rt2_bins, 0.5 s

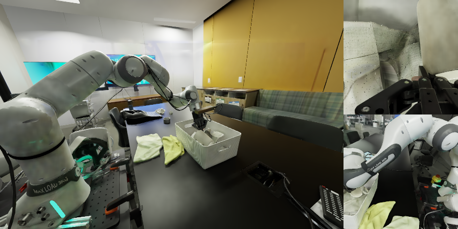R 735 143 127, 7 -34 -94, -100 -1 -7, 4. Camera 266 -441 509, 36 88 -30, 92 -39 -6

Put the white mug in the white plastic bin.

0 128 128 110 129 128 128 255
